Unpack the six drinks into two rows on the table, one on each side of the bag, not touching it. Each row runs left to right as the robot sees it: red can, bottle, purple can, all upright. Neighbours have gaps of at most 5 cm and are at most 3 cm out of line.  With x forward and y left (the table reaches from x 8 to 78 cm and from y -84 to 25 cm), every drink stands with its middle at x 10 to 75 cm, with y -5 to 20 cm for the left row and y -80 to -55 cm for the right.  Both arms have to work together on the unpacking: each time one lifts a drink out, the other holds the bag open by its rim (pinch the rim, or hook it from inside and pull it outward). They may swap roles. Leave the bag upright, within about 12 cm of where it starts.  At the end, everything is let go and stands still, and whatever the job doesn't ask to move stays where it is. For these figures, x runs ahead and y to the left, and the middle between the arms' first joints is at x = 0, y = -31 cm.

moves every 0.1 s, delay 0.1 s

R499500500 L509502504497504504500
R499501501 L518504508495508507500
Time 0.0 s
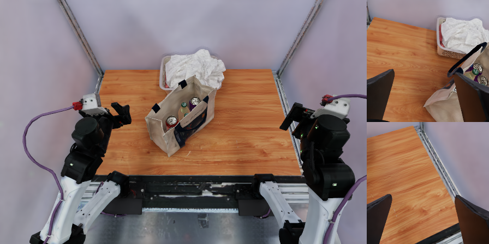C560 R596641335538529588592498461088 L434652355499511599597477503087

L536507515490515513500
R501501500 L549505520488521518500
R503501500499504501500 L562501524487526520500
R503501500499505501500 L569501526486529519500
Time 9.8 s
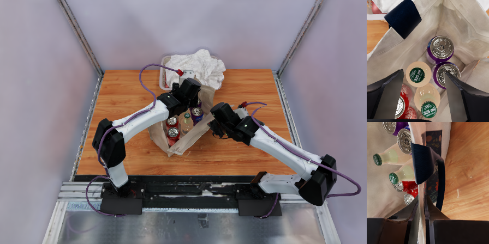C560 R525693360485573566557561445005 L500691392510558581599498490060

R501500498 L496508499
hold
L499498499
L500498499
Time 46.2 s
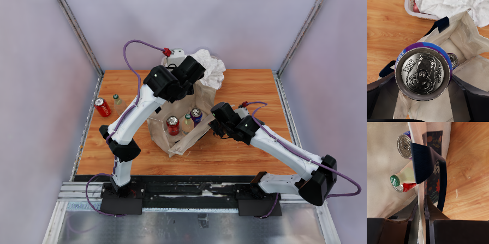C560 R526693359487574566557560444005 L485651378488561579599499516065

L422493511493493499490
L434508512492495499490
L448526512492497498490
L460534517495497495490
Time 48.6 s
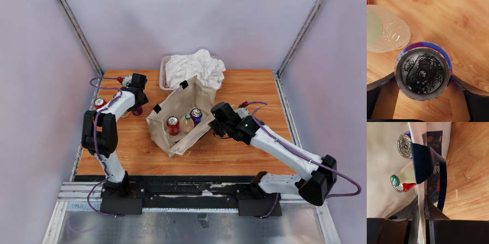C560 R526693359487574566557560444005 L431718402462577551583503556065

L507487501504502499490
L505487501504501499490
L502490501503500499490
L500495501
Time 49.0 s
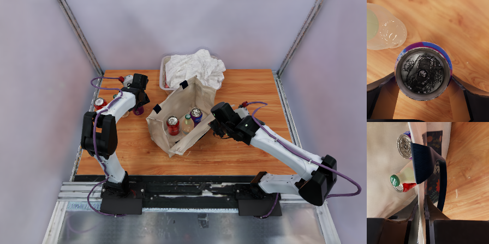C560 R526693359487574566557560444005 L433715402463576554583501555065

hold
L499502500
L499502500
L499502500
L499502500
L499502500
L500502500
L499502500
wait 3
L499509500
L497516501
L496524501
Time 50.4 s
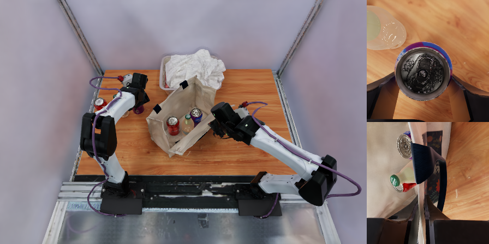C560 R526693359487574566557560444005 L433714402464575555583500555064

L497531501
L497531502
L497528503
L497519503
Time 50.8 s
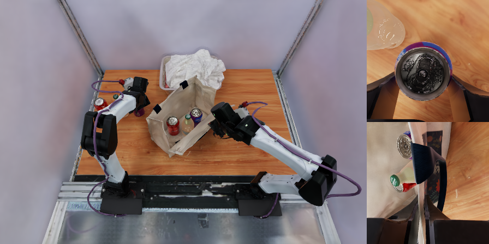C560 R526693359487574566557560444005 L433721402464576554583500555064

L498512503
L498508503500501500516
L498507502500501501516
L497508500499501501515
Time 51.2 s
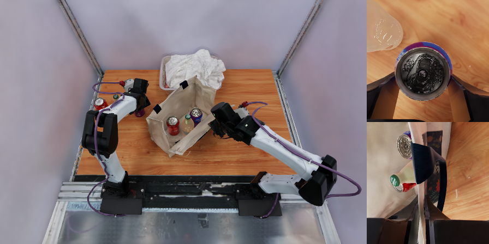C560 R526693359487574566557560444005 L433722403464575556583498555071

L496510496497501501500
L496512493495501502500
L496513491494501502500
L498512491495501501500
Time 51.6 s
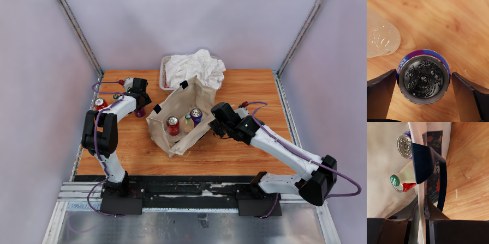C560 R526693359487574566557560444005 L433721405464573558583497555079

L502499488495501501500
L505486485496501501500
L508461482497502500500
L509436479500503498500
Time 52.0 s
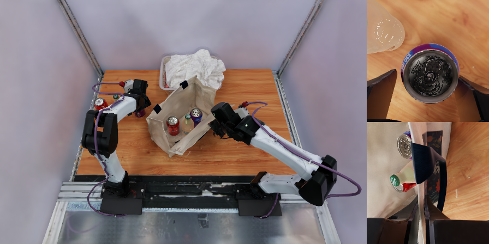C560 R526693359487574566557560445005 L432724402463576554584501555079

L510411475502507496500
L511396473505510494500
L514399464503516494500
L517410454500520495500
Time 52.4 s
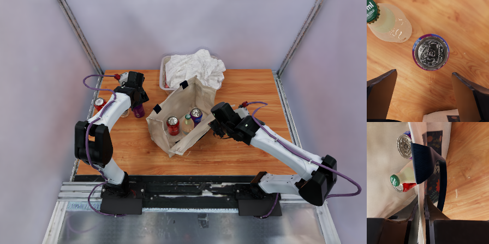C560 R526693359487574566557560445005 L433702397468575558586498551079

L524424442498524497500
L530432434498527499500
L539441428500529500494
L543446425502530501494
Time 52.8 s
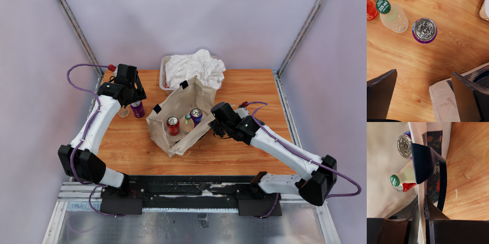C560 R526693359487574566557560444005 L439679383482574565595495532079

L547458424504531502491
L549467424504530503495
L548477427505528505492
L546485431507525507494
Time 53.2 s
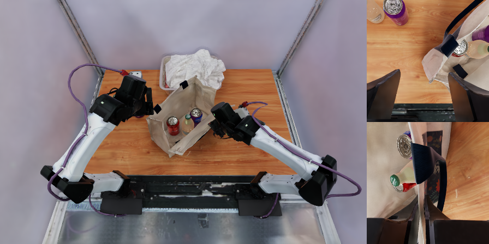C560 R526693359487574566557560444005 L457667361505571570600496496069

L544491437509522509491
L542496441511519509495
L541503445514518512492
L542509449517517515495
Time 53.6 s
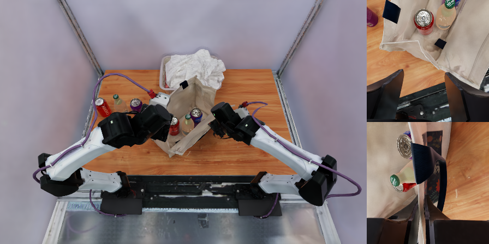C560 R526693359487574566557560444005 L476666339524567570592507461059

L540516458521517519500
L536520465524516521500
L526521478527514521500
L522519487529513520500
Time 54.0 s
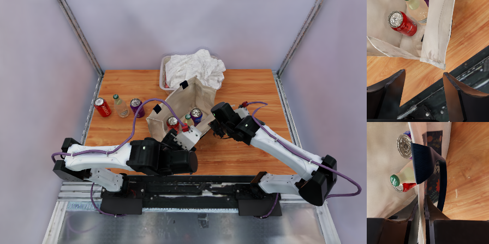C560 R526693359487574566557560444005 L492674322530561573574533442055

L516519500528511517500
L514518508526510515500
L509517519520507509500
L507515524515505504500
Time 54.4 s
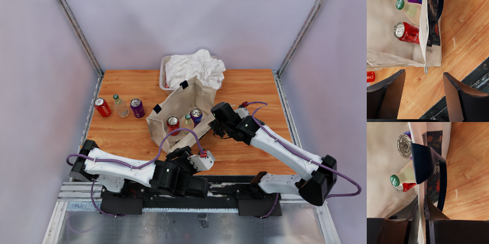C560 R526693359487574566557560444005 L497684320528551582556561443055

L505511525510503500500
L504503525506501496500
L505494519505501493500
L505493514504501492500
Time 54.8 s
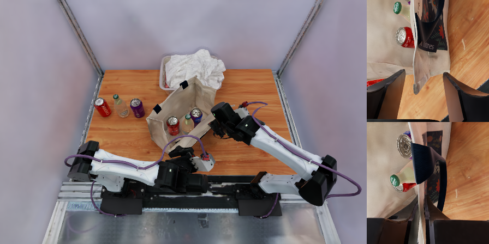C560 R526693359487574566557560444005 L497693327527546584548569447055

L504492508503501494489
L503491504502500495489
L502489502501500495493
L500490502501499496500
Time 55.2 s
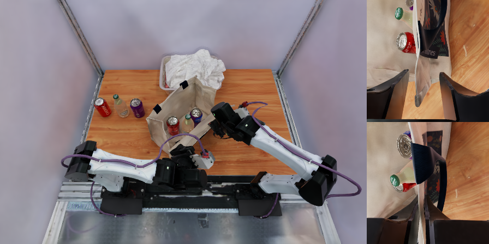C560 R526693359487574566557560444005 L498694329529544585549569447045

L499491502501499496500
L499491501501499496500
L499491501501499496460
L499493501501499497460
